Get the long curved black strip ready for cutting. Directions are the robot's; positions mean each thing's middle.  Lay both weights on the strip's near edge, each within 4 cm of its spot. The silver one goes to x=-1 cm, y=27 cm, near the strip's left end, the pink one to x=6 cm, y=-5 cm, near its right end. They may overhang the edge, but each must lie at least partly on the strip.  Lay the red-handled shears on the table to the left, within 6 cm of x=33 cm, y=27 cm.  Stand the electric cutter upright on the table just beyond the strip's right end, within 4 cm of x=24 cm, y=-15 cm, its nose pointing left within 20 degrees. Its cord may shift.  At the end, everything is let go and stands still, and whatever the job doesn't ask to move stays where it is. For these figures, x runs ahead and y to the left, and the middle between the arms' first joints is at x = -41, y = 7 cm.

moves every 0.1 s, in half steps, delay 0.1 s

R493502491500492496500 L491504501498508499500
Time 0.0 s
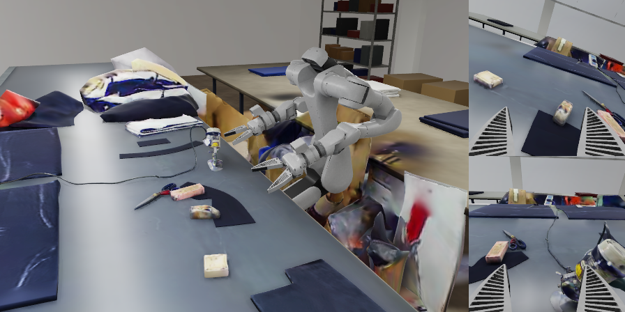C520 R488664751412537469466498594119e643602782 L522664624412536469458470586119e670623693

R488504481499482491500 L480508503499516497500
R478506462499470487500 L461514507499528497500e494564402
R470508450500460483500 L448516508497536497500e485576368
R463504439499456480500e347686605 L434520512495542492500
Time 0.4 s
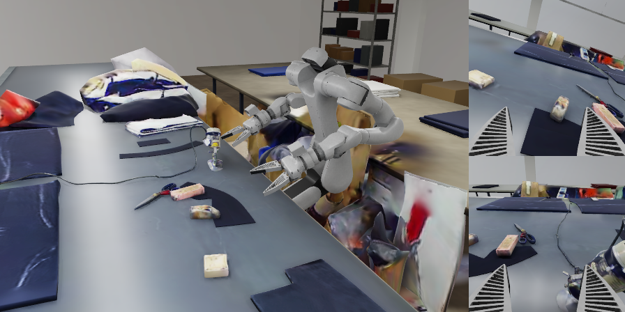C520 R486667747422544456452502588119e635616790 L518667623410538481469472591119e668631681

R457502433500454478500e287676612 L427520511494544487500
R453506427504454478500 L424518510493542485500
R446506427506456479500 L424518508492540480500
R444504428508462479500 L435514503493532478500
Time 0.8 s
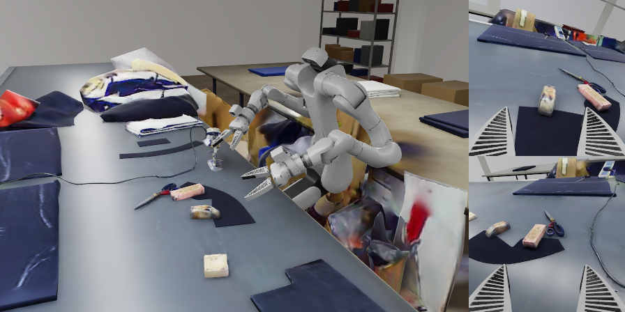C520 R479670733449556435428514568119e595646809 L505674626413548506494477597119e655645650

R446508427510468478500e257496527 L443508498492524480500e396500361
R444506434513480483500e295450534 L451506501494518483500e415472374
R439508447516490487500 L458508493492512480500
R442508449518498487500 L462510492491510479500
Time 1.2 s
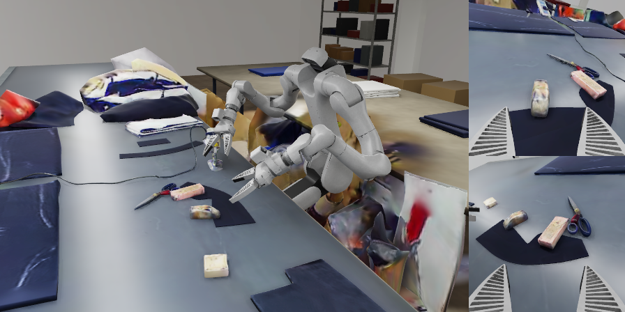C520 R473675717474567431419524554119e549646815 L495677628423561519507479597119e636645622

R445504447519504490500e362436487 L465510485489508479500
R441502448522510493500e375424487 L465506485489506477500e415410402
R432496449522516498500 L462502482488504476500e401410416
R430486453519520501500 L455496472485500477500
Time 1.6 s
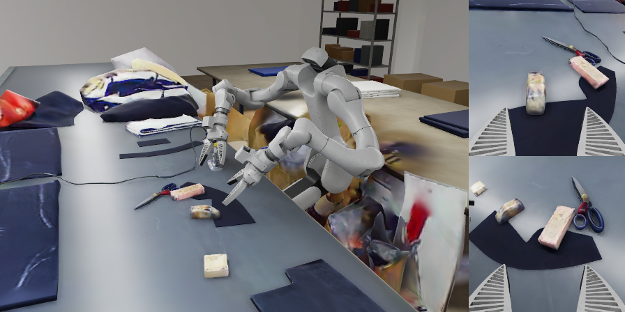C520 R468682705483580442423526559119e524635811 L490682631437574522511481598119e619630602

R441480448516522502500e416460449 L451490477487498478500
R457482450514520503500e433466451 L449482477487494478500e385392453
R457476456511520504500 L446476473487492478500e384394467
R470486459510518502500 L444468466485490482500
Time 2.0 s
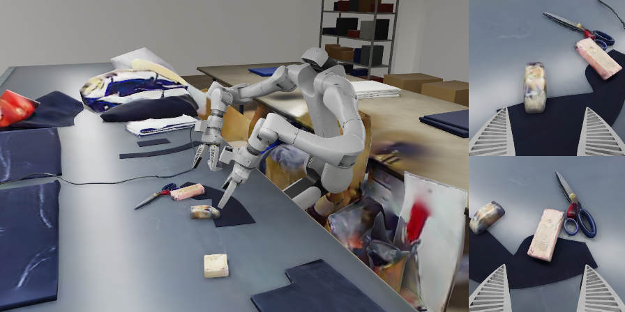C520 R462684696478588457433518572119e508626803 L485687632455588517508485599119e595613592

R458476465511518506500 L443464476487492484500
R454468464510520508500 L451474494489492483500
R452464456510520508500 L446462484488490487500
R451464449512522509500e435370422 L444458483490490488500
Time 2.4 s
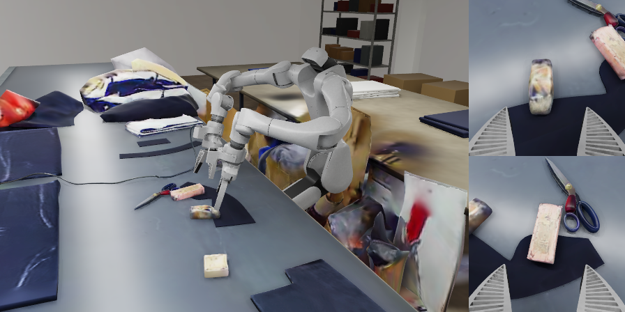C520 R461689691476592470443511581119e496609797 L481689631472596508502492600119e574596592

R456470445512522507500 L444460490489492489500
R460468447510516508500 L454468498492494493500
R475484459509512505500e477428419 L463474503494494493500
R487492478506506502500e488458453 L480484503497496497500e467464524
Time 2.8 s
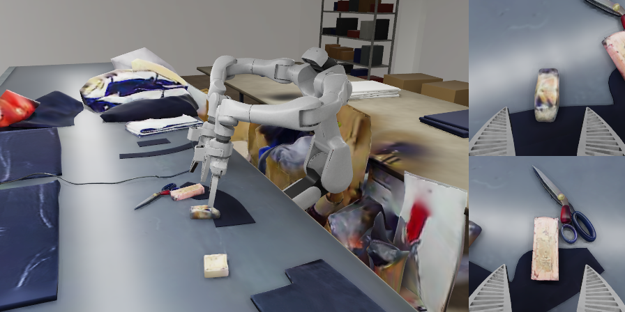C520 R455687684471594483454502589119e486590782 L475686630482598500496499600119e559580597

R491486484 L482484502
R500496496 L493492502
hold
hold
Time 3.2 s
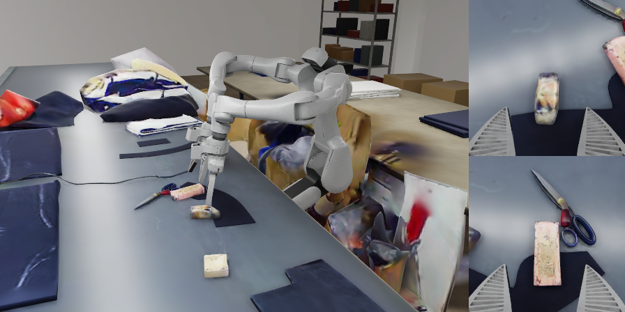C520 R454686682469594485456500590119e485586776 L472684630483599499495500600119e555577600

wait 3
R489512496500500500491 L494514500500502500485
R479524492500498500491 L487530500501504498485
R472546489500496500486 L485552499501506498482
R467564490502498501490e497502469 L483566500500506500489e471510521
R476566495e497494467 L493564502499504497495e475502521
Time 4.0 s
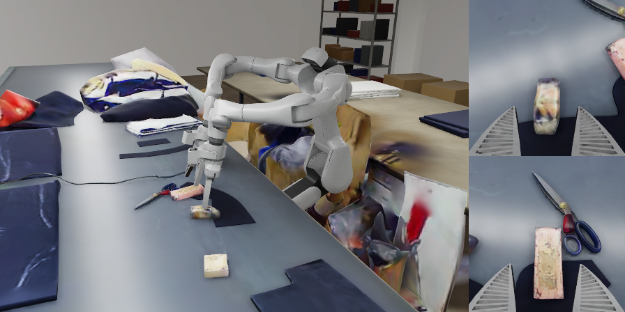C520 R449692680470594484455501589100e485587773 L470692630483599500497499600093e552579602

R479540488 L483536500
R486530493 L487526500
R490530498 L496528499
R495520502500500500460e499494491 L499518497500500500460
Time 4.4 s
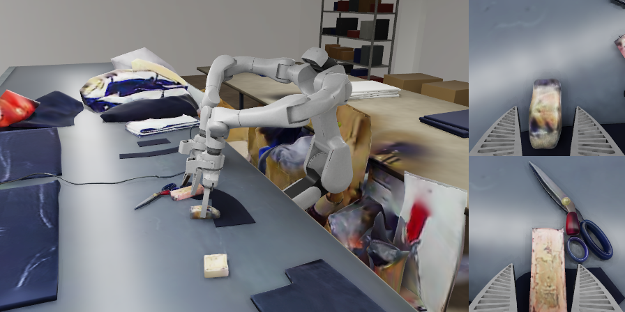C520 R446699678470594484455500589098e484588769 L467700630483599500498499600091e548580605

R498512506500498500460e500488496 L501508498500500500460e497494503
R494498500499500502460 L501504496500500500460e497492503
R496500500499500502460 L499500497500500500460
R496500500499500502460 L501502498498500499460
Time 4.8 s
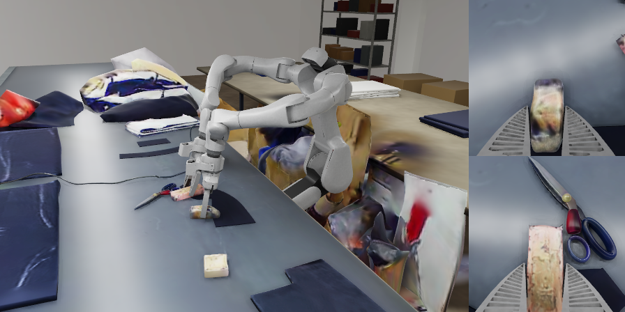C520 R446702678470594484454501589060e484587768 L467701630483599501498499600055e548580605

R496500500499500502460 L503502499498500499460
R496480500 L503480499
R497460501 L501460498
R498452499 L496452500
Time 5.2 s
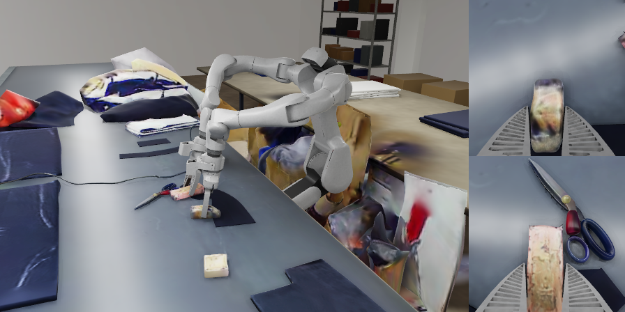C520 R445700678470594484454500589060e484586768 L468700630484599500498500600055e548579605

R500454496e501460498 L496454500
R500472496e500470494 L497470501
R497488497 L496486499e501480503
R501496496 L498494499e499484502
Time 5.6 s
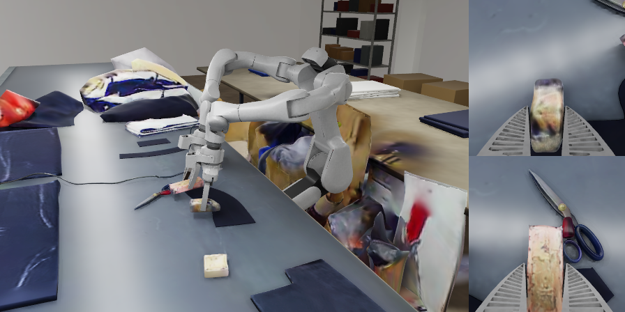C520 R445693679469594484454500589060e484580769 L468694629484599500498500600055e549575605

L492488505
L491490507
L495494507
L497496501
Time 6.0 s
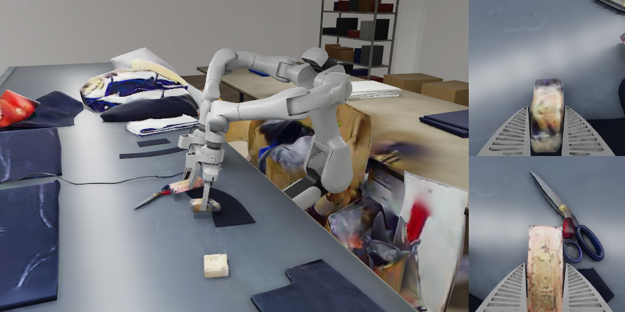C520 R445693678469594484454500589060e484580769 L468693629484599500498500600055e548574605

hold
hold
hold
hold
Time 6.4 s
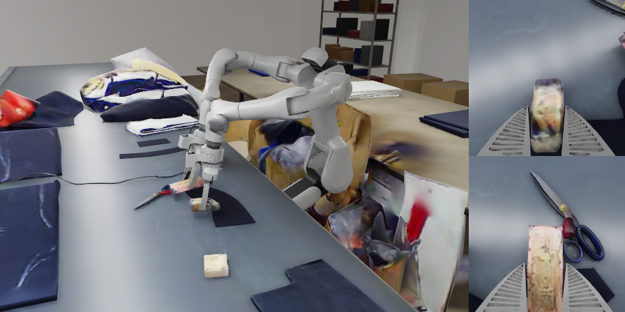C520 R445693678470594484454500589060e484580769 L468693629484599500498500600055e549574605

hold
R509500510 L518500503
R518502522 L539500504
R530500541 L568500502
R534498551e507474543 L585500502
R543496561e510470553 L601500504e579482455
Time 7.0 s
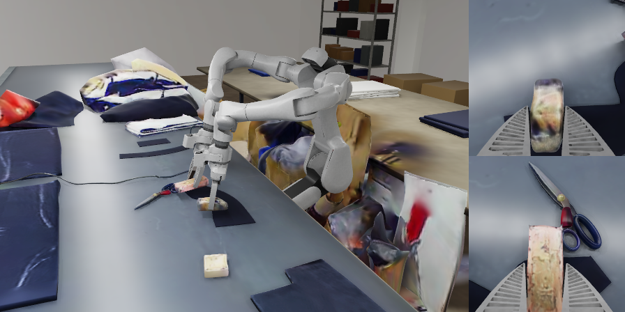C520 R451694684471594484454501589060e485578774 L478693631484599500499500600055e556573600

R549490563 L609500505e586480458
R544498559 L600490506
R537508555 L595494503
R519520529e505488510 L568520500
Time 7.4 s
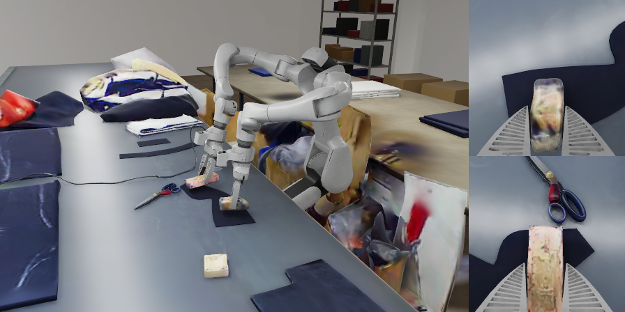C520 R462695697470594484454501589060e487575785 L500693634484599500499500600055e571572592

R503532510e497490486 L534538496
R494520493 L513538494e498500499
R495514496 L508528501e490490505
R498510499502500501530 L486502497499502504527
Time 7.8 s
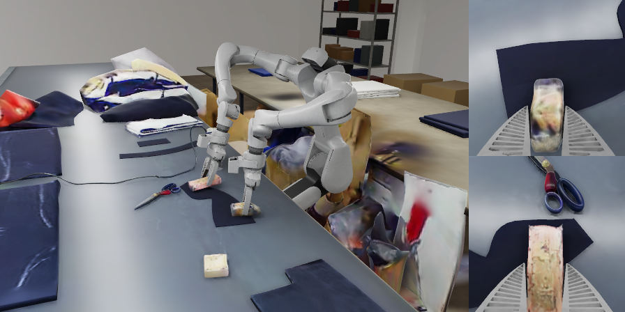C520 R463699699470594484455501589060e488573786 L508700634485599501498499600055e577574590

R497504501502500501530e498494489 L489498496499502504527
R497502501500500500526e498492493 L496500494499500502524
R499504502500500500505 L498502495
R500504504 L500502496
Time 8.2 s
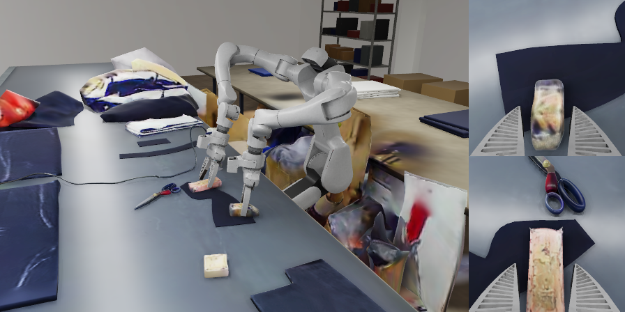C520 R463700698469594484454501589088e488573784 L507700634483599501498499600080e576573590

R502504505 L500502496
R502504505
R500504504
hold
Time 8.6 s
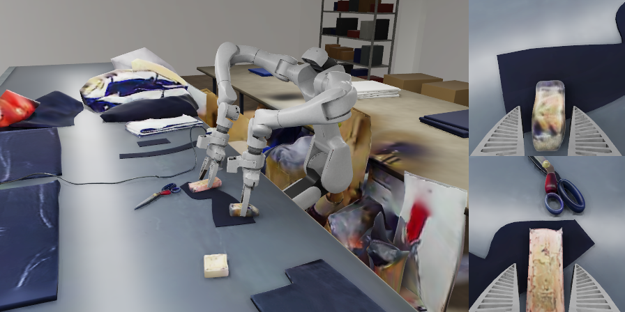C520 R463700699469594484455501589088e488573785 L506700633483599500498499600081e577572590

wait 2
R500480500 L504480500
R498460499 L509460499
R483430489497494503500 L514428497
R467410479493490506500e517444517 L515404493e538448501
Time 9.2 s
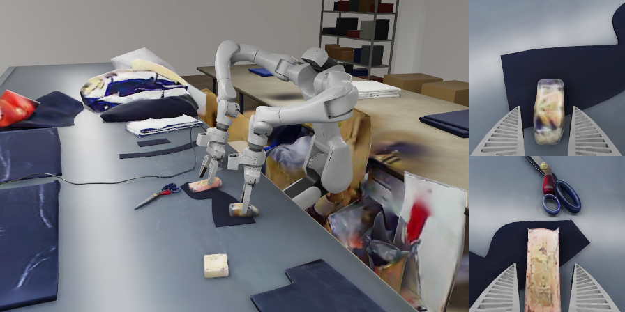C520 R462696700469594484454500589088e488570786 L508695633483599500498499600081e579570590

R435438463487478512500e513472522 L512400479e544444503
R405478456482468519500 L503398465
R398506460482466521500 L503426469
R402516459482464519500 L502452477
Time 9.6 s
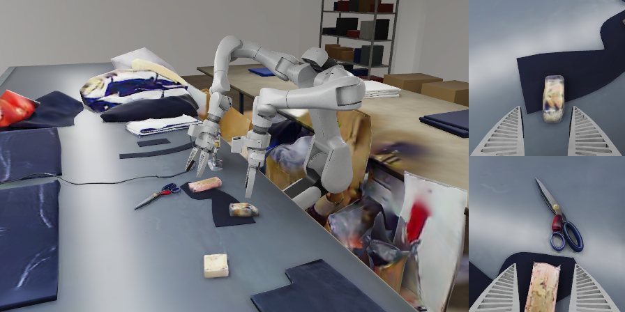C520 R447686691464588468438503579088e490567790 L511677629483599501498499600081e587562590

R404520460480464518500 L502476490
R401522463480466518500e496568511 L500490496e497472507
R408520466483470517496e494570504 Le494468511
R421522471484474513500 L481482493
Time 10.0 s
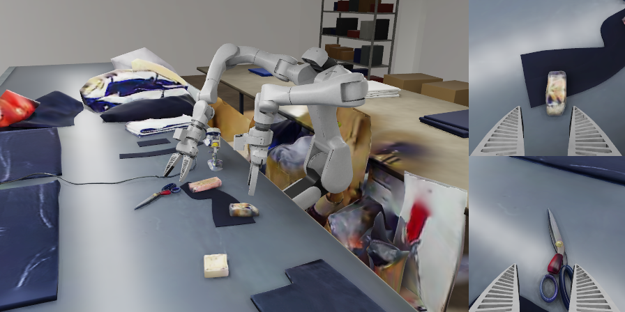C520 R427688682463576447419502559087e490576792 L513674628485599501498498600081e590559590

R443514476488482510500 L489490496
R461506479493488508500 L496496499
R482500485496492505500 Le493478508
R495496490 Le493478508
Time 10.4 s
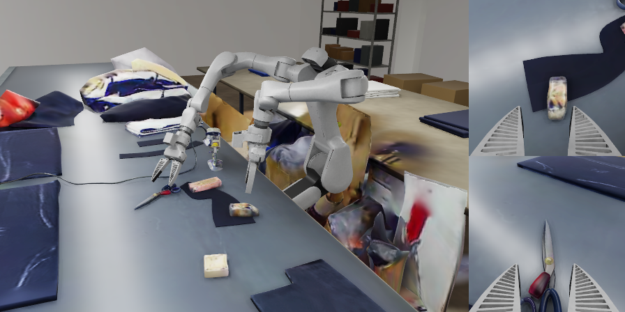C520 R416692678465570438413500549084e489584790 L512673628484599501498499600081e590557591

R501494492 L487488495
R498494493
R498494493 L504504500
R500494494 L504504500
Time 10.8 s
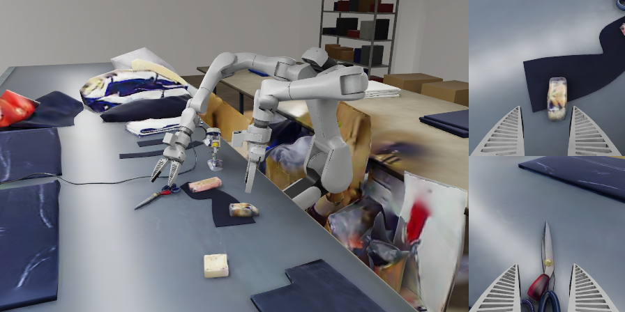C520 R416692678465570437412500548084e488585790 L511672627483598500498499600081e590555592

R501496496
hold
hold
hold
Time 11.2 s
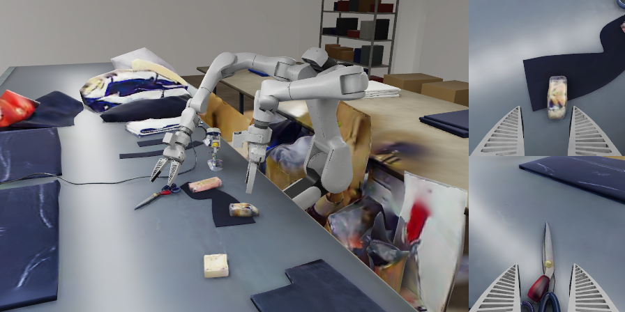C520 R416691677465570437412500548084e488585789 L511672627483599500498499600081e590554592

hold
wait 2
R490512488500498500473
R481524478500496500473
R477540470500496500475
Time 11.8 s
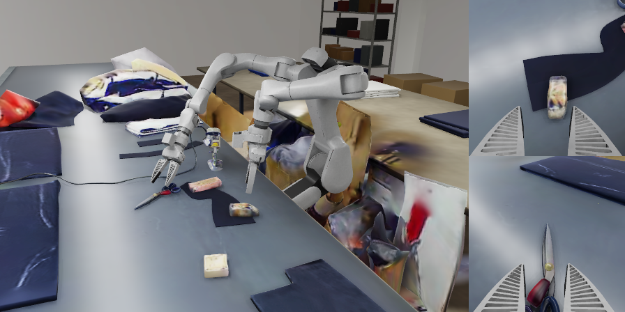C520 R414692675466569436412500547060e488586787 L511672627483599500498499600081e590554592

R477548466501496498487
R484546468501498498495
R490542475
R496528483
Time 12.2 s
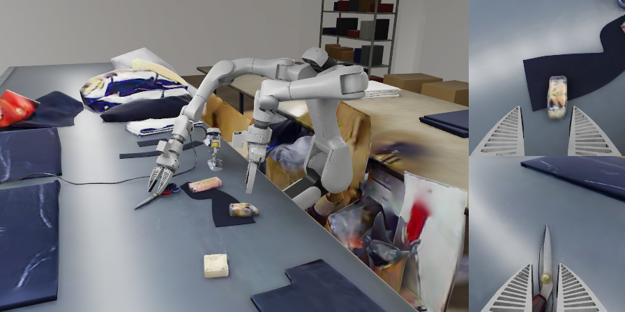C520 R410699669467569436410499544040e486593779 L511672627483599500498499600081e590554592

R497516490
R498510495
R498510495
R499506497499502497460
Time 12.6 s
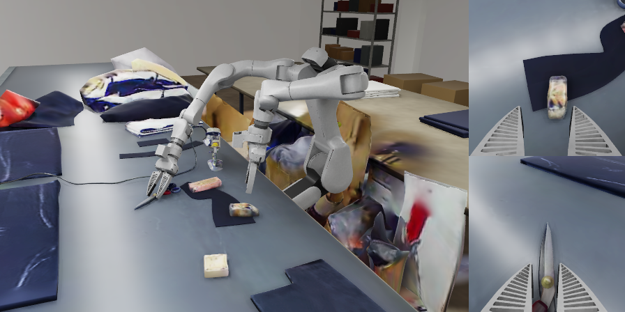C520 R409702667468569436410499544040e486596776 L511672627483599500498499600081e590554592

R500504500499502497460
R499502502500500500477
R499502502500500500477
R499502502500502500477
